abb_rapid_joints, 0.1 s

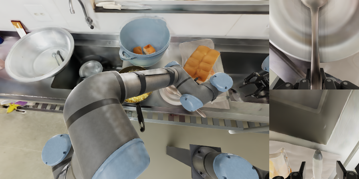R joints -111 -101 -114 -68 105 49, 391 -564 99, -10 32 -94, -95 -31 0, 55. L joints -143 -129 -84 -57 90 -101, 308 -288 32, 0 0 -100, 74 -67 0, 18. Camera 66 -3 763, 39 10 -91, 11 -99 -6
T_ROB_R: MoveAbsJ [-110.7,-100.6,-114.2,-67.9,105.5,49.0], vmax, fine, tool0;
T_ROB_R: g_MoveTo 55.1;
T_ROB_L: MoveAbsJ [-143.1,-128.8,-84.0,-57.2,89.7,-101.3], vmax, fine, tool0;
T_ROB_L: g_MoveTo 17.8;

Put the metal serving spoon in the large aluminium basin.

T_ROB_R: g_MoveTo 55.4;
T_ROB_L: MoveAbsJ [-143.1,-128.0,-83.5,-58.5,89.7,-101.3], vmax, fine, tool0;
T_ROB_L: g_MoveTo 0.3;
